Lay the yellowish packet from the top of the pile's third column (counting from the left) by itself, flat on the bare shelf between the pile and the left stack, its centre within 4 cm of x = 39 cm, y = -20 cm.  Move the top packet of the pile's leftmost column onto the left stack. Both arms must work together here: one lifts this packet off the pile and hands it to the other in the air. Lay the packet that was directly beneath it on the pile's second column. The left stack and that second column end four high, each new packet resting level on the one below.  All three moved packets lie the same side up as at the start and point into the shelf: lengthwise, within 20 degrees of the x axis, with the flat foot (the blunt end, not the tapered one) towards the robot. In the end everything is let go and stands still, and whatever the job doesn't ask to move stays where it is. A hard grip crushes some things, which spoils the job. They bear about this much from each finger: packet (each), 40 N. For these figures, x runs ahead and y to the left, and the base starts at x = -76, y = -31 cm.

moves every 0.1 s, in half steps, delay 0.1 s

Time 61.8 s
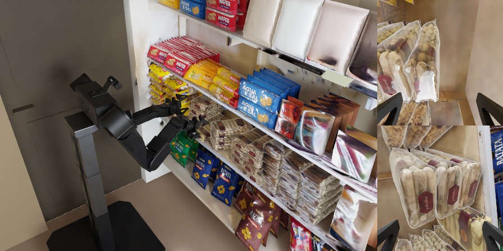C534 R522794673582552524450586486099e449793599 L496774722584500554500400499089e381793692

L480502483
L478502482
L483502486
L488502489
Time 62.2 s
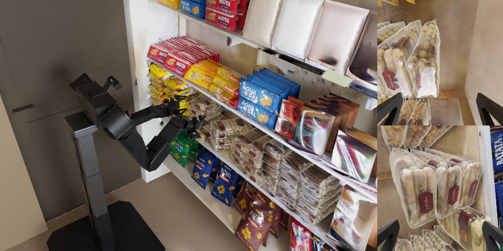C534 R522794673582552524450586486099e449793599 L494774721584500554500400499089e379794692

L490500493
L491500491
L492502494
L493502493
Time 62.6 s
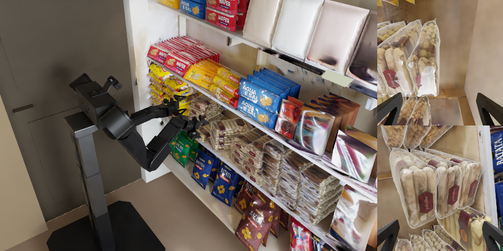C534 R522794673582552524450586486099e449793599 L494774721584500554500400499089e379794691

L493504495
L495502497
hold
hold
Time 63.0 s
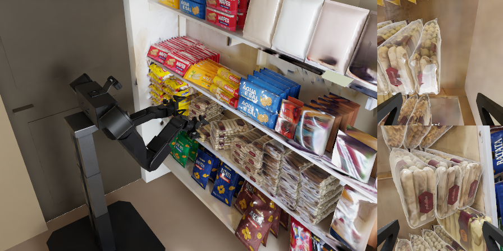C534 R522794673582552524450586486099e449793599 L493774720584500554500400500089e378795691

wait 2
R515502503 L490500498
R527504507 L479500495
R552504512 L458500490500500500506
R566504517 L445498488500500500506
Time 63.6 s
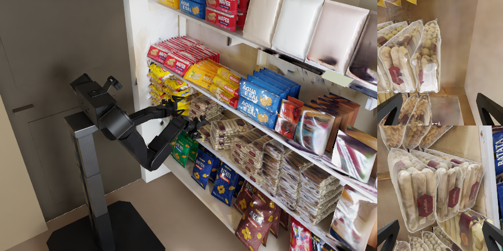C534 R526795675582552524450586486099e453792599 L489775719584500554501400499090e374796690

R566512514 L436494487501500498507
R555522509 L436492487
R530536502 L438492488
R513542499 L436492490e445512474
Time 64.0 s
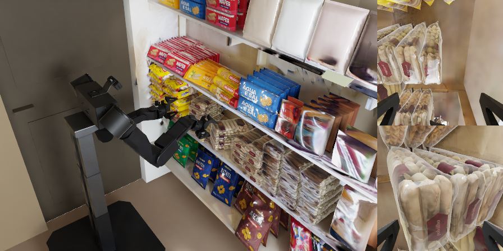C534 R535797678582551525451586486099e459788601 L479775715585500553501400499096e365798688

R500536497 L450492495e458510476
R497538493495500504500 L462490498
R485536490494500505500 L484490501
R473536486492500504500 L492494504
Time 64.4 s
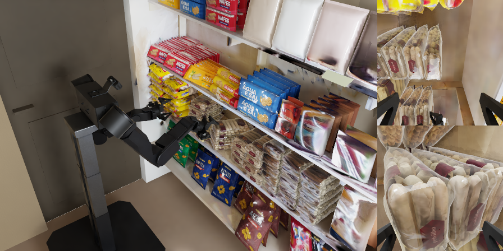C534 R537798679583549526452587489100e459788601 L470774713585500553500400499097e357799685

R461534485494500505500 L498498506
R450534485494500505500 L498498506
R445534488495498507500 L498498506
R444534493497498505500 L498498506
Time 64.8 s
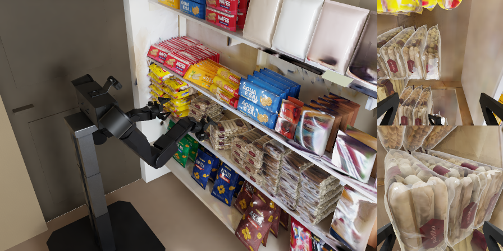C534 R533799676584549524452587489101e456790599 L470774713585500553500400499097e356799685

R447528492497498505500 L499498504
R447522495495498507500
R456510501497498508500
R464502506500496507500
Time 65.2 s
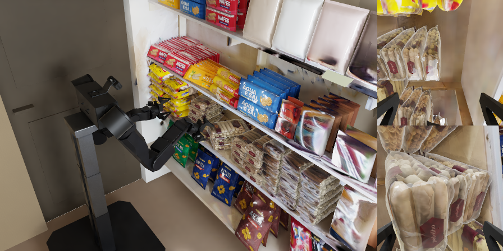C534 R528799673584550522452587486101e453792597 L470774714584500554500400499097e356799685

R473496508
R476492510
R478492511
R479486512
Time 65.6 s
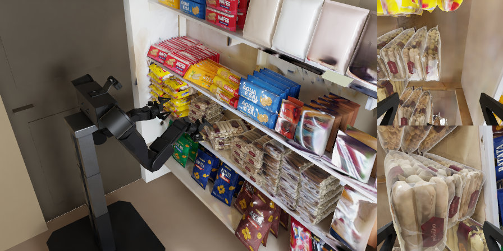C534 R526799673583551522451586484101e452792597 L470774714584500554500400499097e356799685

R482482512
R484476513
R486480512
R488482514507500500500
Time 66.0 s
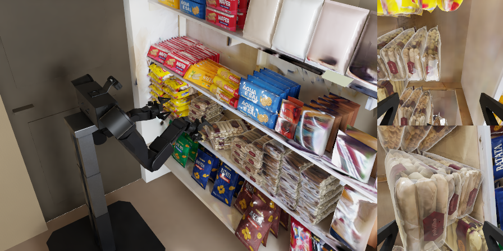C534 R525797673582552522450585483101e452793598 L470774714584500554500400499097e356799685

R489486512
R488486514
R489486512
R489486512
R491490509
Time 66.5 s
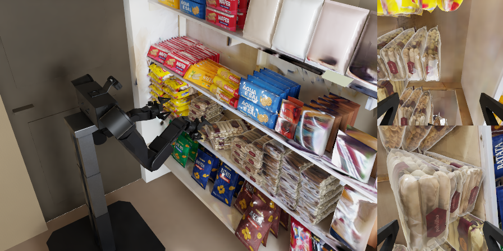C534 R525796673582552523450585485101e451793598 L470774714584500554500400499097e356799685

R495496504
hold
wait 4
R500502500500500493500
R503502500502500487500
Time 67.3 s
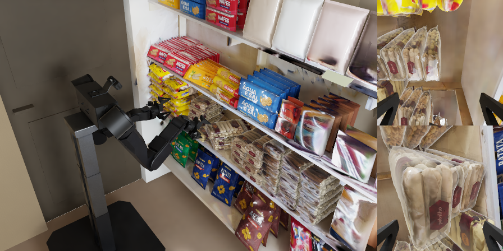C534 R524795674583551523451586487101e450793598 L470774714584500554500400499097e356799685

R504508498504498476500
R506512495505498469500
R509524487500500466500
R514534483498500467500
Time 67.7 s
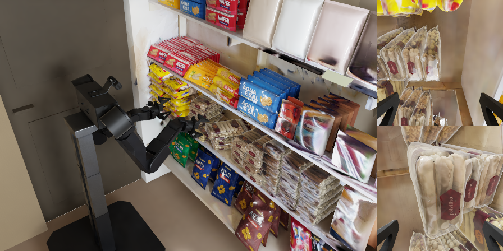C534 R524792676592529527471596497101e449795595 L470774714584500554500400499097e356799685

R512538489497498469500e517502458
R512536486498500467500e520498465
R520532489496500471495
R521536490495502479495
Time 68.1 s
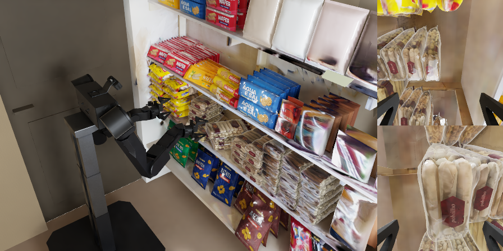C534 R525793676596505528494600503098e450795590 L470774714584500554500400499097e356799685

R532528496492502490490
R543520498491500496490
R540502499493500495490
R535494495495502497490
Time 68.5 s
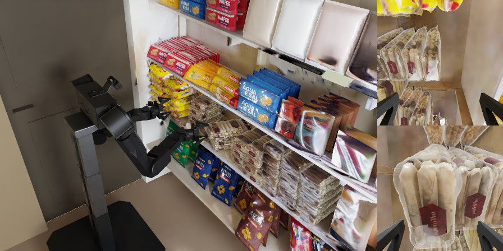C534 R528795677596501528498600502084e452794591 L470774714584500554500400499097e356799685

R529498493494502498490
R525500493495500497490
R521496490495500497491
R519502487494502498490
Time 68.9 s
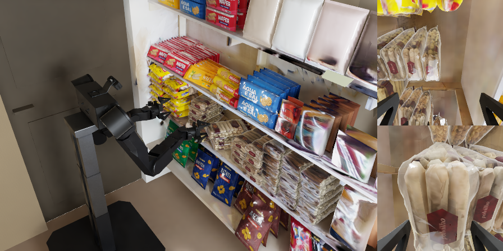C534 R529794678596501529499600502068e453793591 L470774714584500554500400499097e356799685

R519500487495502497490e522490489
R518498488497502498490e522490489
R519498491495500497490
R516498491497500498490
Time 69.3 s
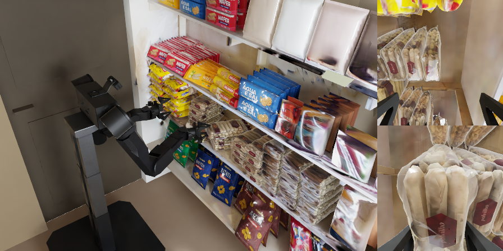C534 R530794677596501528499600501053e455793591 L470774714584500554500400499097e356799685

R513502492497502498490
R509500497498502499490
R506502499498500499490
R501502498498500499495
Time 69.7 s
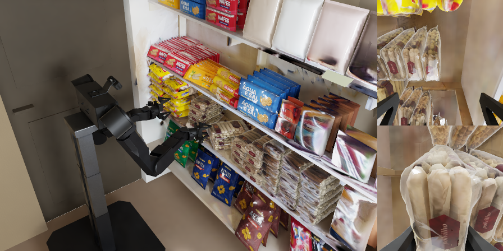C534 R532795676596501528499600500050e456792590 L470774714584500554500400499097e356799685

R501502498498500499495
R500492497500500500495
R497482498500500500505
R495472497
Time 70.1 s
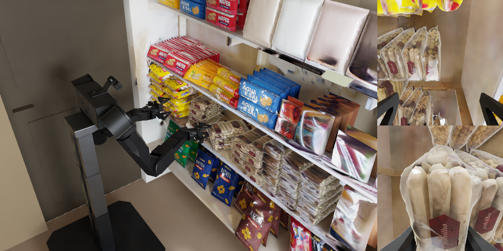C534 R532794676596501528499600499050e456792590 L470774714584500554500400499097e356799685

R492466497
R490468500
R491476503507498497500
R491482503
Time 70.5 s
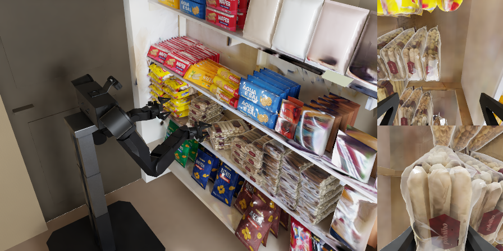C534 R532793675596502527498600497050e457792590 L470774714584500554500400499097e356799685

R492484501
R492484501
R492484501
R494486501
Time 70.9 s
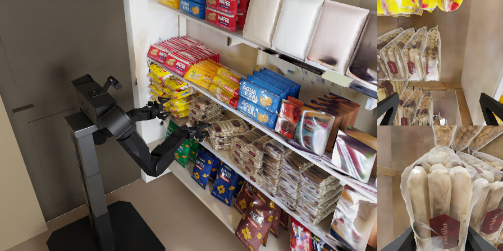C534 R532791676596501528499600499050e456792590 L470774714584500554500400499097e356799685

R497494500
hold
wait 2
R497486500
R496470499
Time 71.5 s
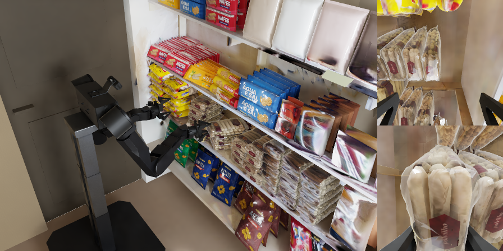C534 R531790676596501528499600499050e456792589 L470774714584500554500400499097e356799685

R493440500
R490420498
R501422488502498497500
R513432482505494496500
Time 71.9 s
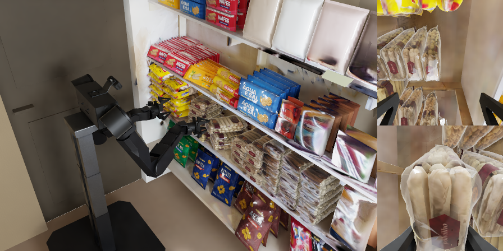C534 R528782675596504529497600497050e457792587 L470774714584500554500400499097e356799685

R536458459503490495500
R550474442503488495500
R551488438501492496500
R549496437498490499500
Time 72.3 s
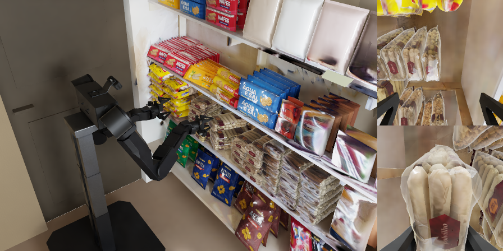C534 R534776669593501537499600499050e461791580 L470774714584500554500400499097e356799685

R543502442499486502500
R550496432500488497500e508492440
R554494430500488497500e506492443
R550498432500490500500
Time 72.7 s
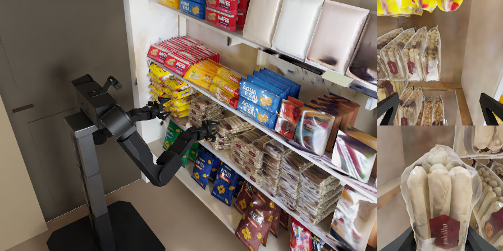C534 R544777656587501549499600499050e465788566 L470774714584500554500400499097e356799685

R553498432500488500500
R556500430498488499500
R560510428497490500500e503488461
R556516434496494502500e497496476
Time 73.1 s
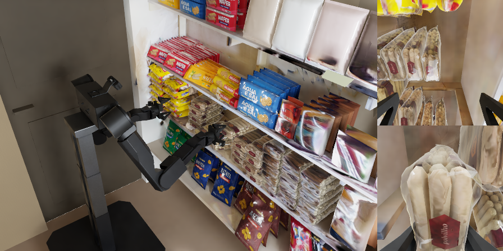C534 R552774646580500561500600500050e467785556 L470774714584500554500400499097e356799685

R552522446499500504500
R546526462498498503500
R542528471
R538522480e500504517
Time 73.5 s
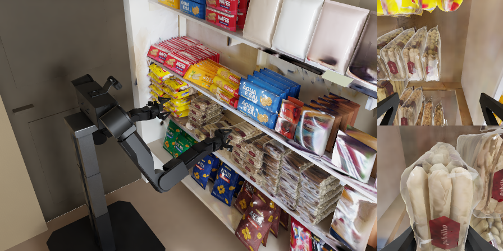C534 R558779639578501562499600499050e467784553 L470774714584500554500400499097e356799685

R527512492e496510524
R519510497503506502500
R506514509
R505512511
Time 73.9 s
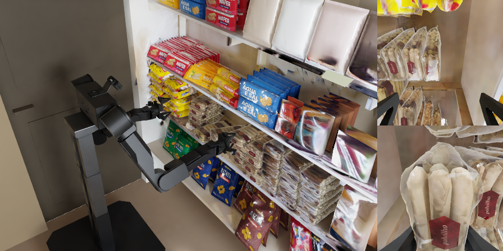C534 R561780636579501561499600499050e467785554 L470774714584500554500400499097e356799685

R505510506502500501517
R504508508502500501517
R504510508500502503512
R505512506
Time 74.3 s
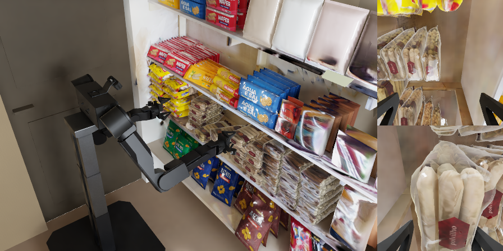C534 R561779636579500562501600500066e467785554 L470774714584500554500400499097e356799685

R504512508
R504512505
R502510501
R498508496499500502521
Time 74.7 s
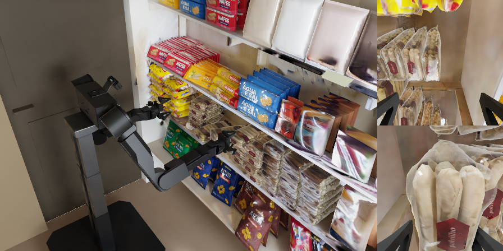C534 R562780637579500562500600500066e467785555 L470774714584500554500400499097e356799685

R493506495499500502521
R477504484500500500516e474516489
R462502474500500500505e460522477
R457490470
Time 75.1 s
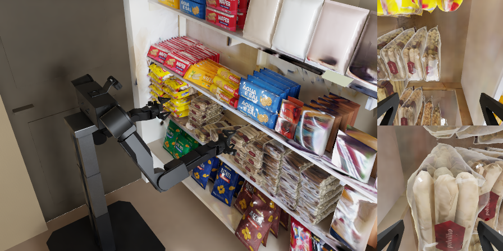C534 R560781634580501560499600499089e465786554 L470774714584500554500400499097e356799685

R466470476
R490438479
R508426481502498494500
R525442488e520488507
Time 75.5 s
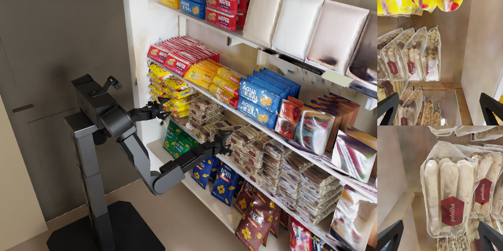C534 R556778632579503561497600500089e462788552 L470774714584500554500400499097e356799685

R532450500500500493500e522492520
R522470503
R514498512
R512510514
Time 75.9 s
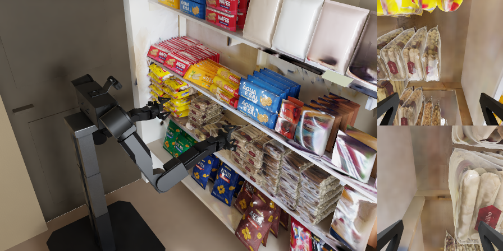C534 R561769631579499561501600500089e465785553 L470774714584500554500400499097e356799685

R515508513
R512504514
R510506514
R509506516
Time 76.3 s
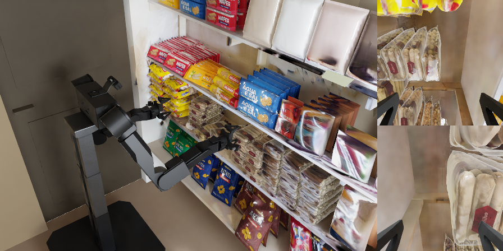C534 R564769632580500560500600500089e467785555 L470774714584500554500400499097e356799685

R510506514
R506506512
R501506508
R498506506
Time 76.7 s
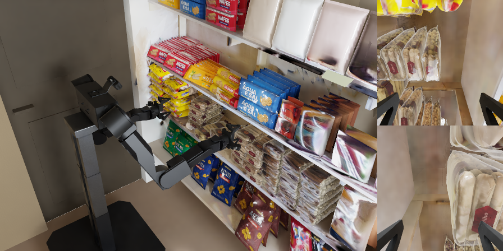C534 R566769634580500560500600500089e469784557 L470774714584500554500400499097e356799685

R497506508
R497506508
R498506506
hold
hold
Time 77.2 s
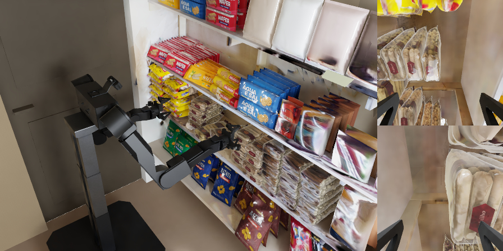C534 R566770634579501561499600500089e468784557 L470774714584500554500400499097e356799685

hold
R489498492
R477496484500500500505
R456488469501500498509
R440486456501500498507
R448482459
R457476460
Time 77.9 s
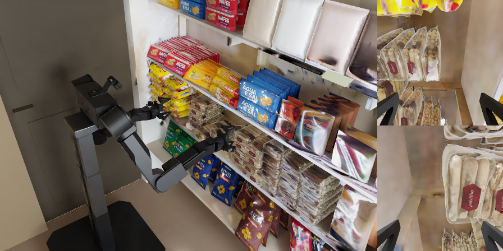C534 R556772631579502562497600500097e462787553 L470774714584500554500400499097e356799685

R466474462e468512473
R467478460e466512476
R471482468
R473484479
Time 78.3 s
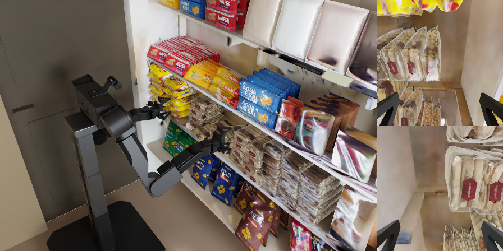C534 R552769626579501561498600500097e458789549 L470774714584500554500400499097e356799685

R479488485
R483488483
R481488482
R482490480
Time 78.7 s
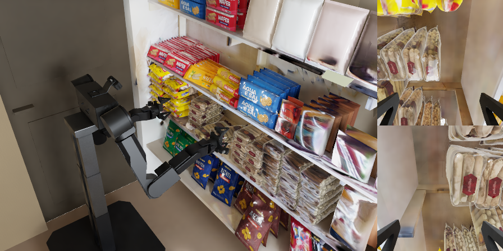C534 R549768624579501561499600500097e455790547 L470774714584500554500400499097e356799685

R482490480e480508493
R485490482e482508495
R489488488
R488494496
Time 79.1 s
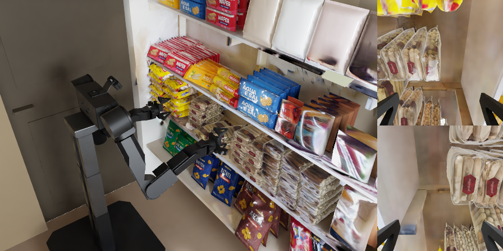C534 R547768622579501561499600500097e453791547 L470774714584500554500400499097e356799685

R491494496
R491496496
R492496494
R492496494
R493496495
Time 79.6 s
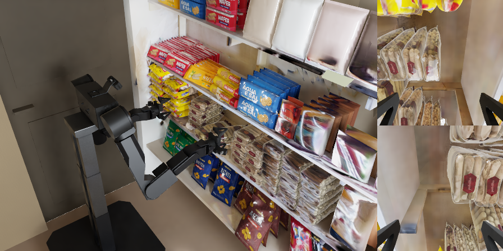C534 R547768622579501561499600500097e452791546 L470774714584500554500400499097e356799685

R497496498
hold
hold
hold
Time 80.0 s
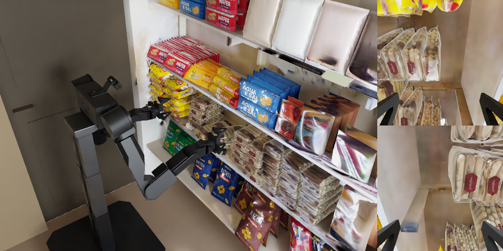C534 R546767622579500561500600500097e452791546 L470774714584500554500400499097e356799685

hold
hold
hold
hold
